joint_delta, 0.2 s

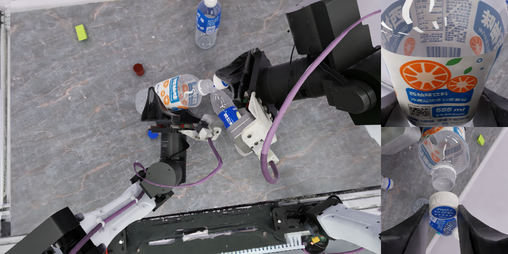R joints 23 91 102 -71 -40 -114, 315 -76 302, 10 74 -67, 47 55 69, 29. L joints -57 105 38 79 -48 58, 343 45 192, 98 -14 14, 1 -67 -74, 53. Camera 166 5 726, 17 -2 -98, -12 -99 0

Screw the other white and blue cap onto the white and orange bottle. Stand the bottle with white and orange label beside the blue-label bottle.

R512487456550514523494 L500500500500500500486
